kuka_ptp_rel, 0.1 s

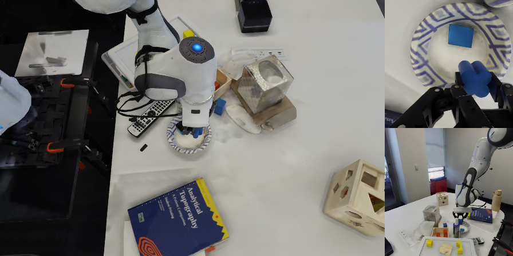R joints -4 44 -1 -124 -1 168 48, 525 -43 80, -1 0 -100, 80 60 -1, 36. Camera 493 -391 783, 3 44 -90, 100 -8 -1

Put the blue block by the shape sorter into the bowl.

PTP_REL {A1 0.01, A2 1.04, A3 0.00, A4 0.54, A5 0.02, A6 0.49, A7 0.00}
GRIP(0.3)
